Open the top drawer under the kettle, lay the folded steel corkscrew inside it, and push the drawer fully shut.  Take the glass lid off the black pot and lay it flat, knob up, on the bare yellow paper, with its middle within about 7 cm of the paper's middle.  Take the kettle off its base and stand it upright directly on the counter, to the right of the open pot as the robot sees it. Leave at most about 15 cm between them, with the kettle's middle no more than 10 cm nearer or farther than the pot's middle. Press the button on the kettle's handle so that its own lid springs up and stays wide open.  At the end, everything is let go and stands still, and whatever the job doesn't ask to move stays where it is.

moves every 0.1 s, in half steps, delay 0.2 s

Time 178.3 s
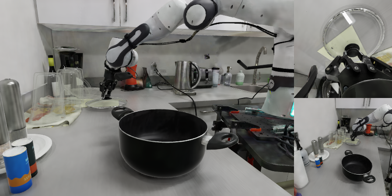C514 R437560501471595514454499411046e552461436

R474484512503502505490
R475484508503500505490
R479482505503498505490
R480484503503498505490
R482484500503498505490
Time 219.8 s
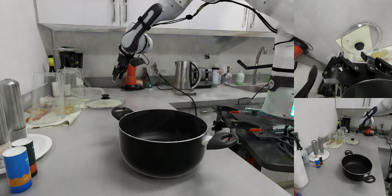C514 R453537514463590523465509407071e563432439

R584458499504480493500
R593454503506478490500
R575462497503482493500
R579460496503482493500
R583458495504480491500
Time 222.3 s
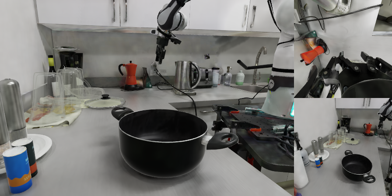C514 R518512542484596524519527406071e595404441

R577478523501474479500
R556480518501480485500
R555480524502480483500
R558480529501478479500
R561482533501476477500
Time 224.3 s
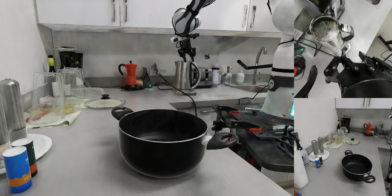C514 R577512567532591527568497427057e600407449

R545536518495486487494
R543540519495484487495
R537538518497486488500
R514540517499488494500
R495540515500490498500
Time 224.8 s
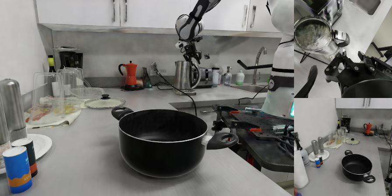C514 R589518570541587525571486431051e600409453

R483538514500490502500
R479534515501492504500
R479528515501492504500
R479524515501494504500
R481524515501494504500
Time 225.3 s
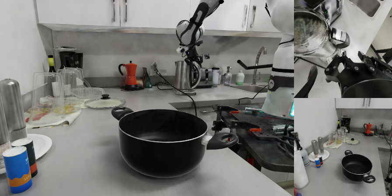C514 R592524571544586525572483433052e598412455

R481524515503494505500
R481522515503494505500
R482516512503494505500
R482510510503496505500
R482506510501496506500
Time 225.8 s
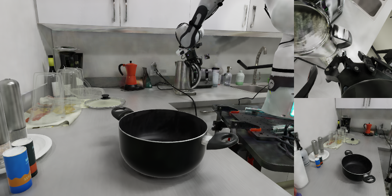C514 R592528572544586525573482434052e597414457

R482506510501496506500
R483506508501496506500
R485506506
R488506503
R492504500
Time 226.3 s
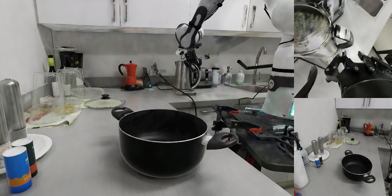C514 R591528573543586527573484434052e597415457

R493502497
R495502497
R497502497
hold
hold
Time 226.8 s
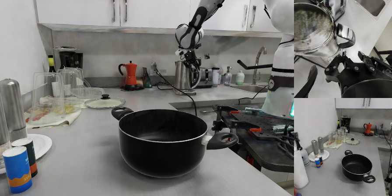C514 R590529574542586528574484435052e597415458

hold
R512506507
R523510519
R533516527
R538520532
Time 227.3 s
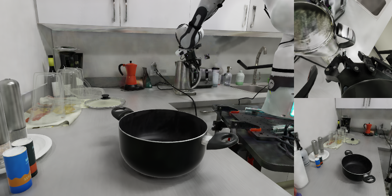C514 R590529574541587527574485435052e597415458

R535522535
R531522534
R518516524
R513516522
R511514520
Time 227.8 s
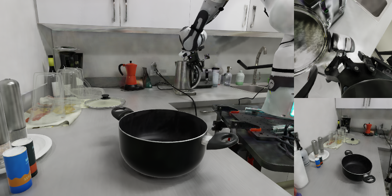C514 R597532579541587527574485435052e599418462

R510512518
R508510515
R510508514
R510508514
R512508516
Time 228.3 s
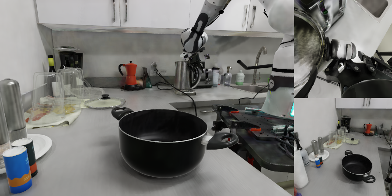C514 R600534581541587527574485435052e599421464

R514510517
R512508516
R509506512
R504504509
R504502507
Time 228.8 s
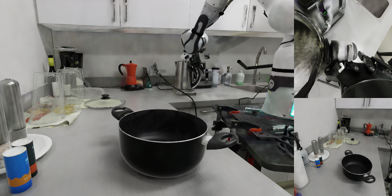C514 R601536583541587527574485435052e600422465

R501500506
R501500506501498498460
R501500504501498498460
R501500504501498498460
R502500501501500498462
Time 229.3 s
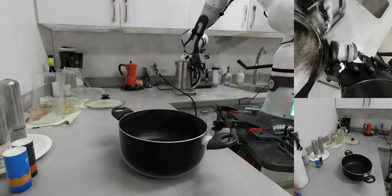C514 R602536584541587527575485435044e600423466

R502498501501500498471
R502498501502500500476
R502498501502500500476
R502498501502500500476
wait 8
R502488500
R502476500
R502460500
R502442500
R502424500
R502408500
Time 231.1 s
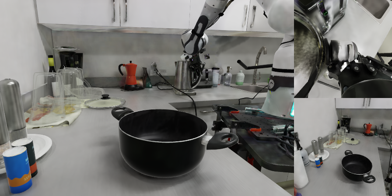C514 R602536584541587527575485436025e600423466

R505416495
R506430492
R498438492
R494442493
R492442492
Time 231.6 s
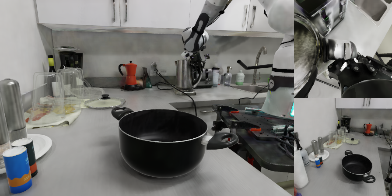C514 R603531585542586528575484436024e600421465

R492442494
R490446494
R490458494
R492476494
R496496493
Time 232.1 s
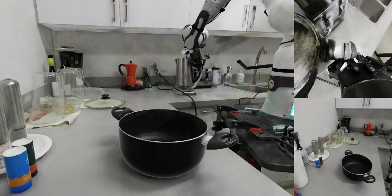C514 R603526585542586528575484435024e601419463

R499510494
R501514496
R502512500
R499506504
R498502509
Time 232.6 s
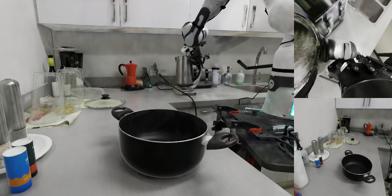C514 R602524583542587527575484435024e601417462

R498500509
R498500509
R498500509
R498500509
R497500507
R499500506
R499500504
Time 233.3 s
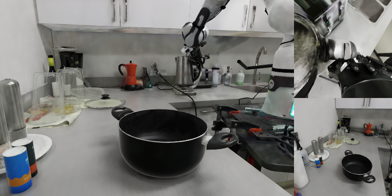C514 R602524583542587528575485435024e601417462

R497502505
R497502505
R499502502
hold
hold
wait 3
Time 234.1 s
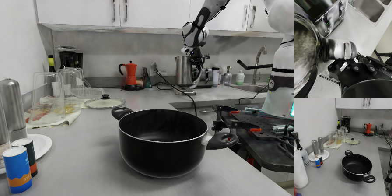C514 R602524584541587528575485435024e601417462

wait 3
R501476494
R503452485
R503430477
R506410466
R502402454
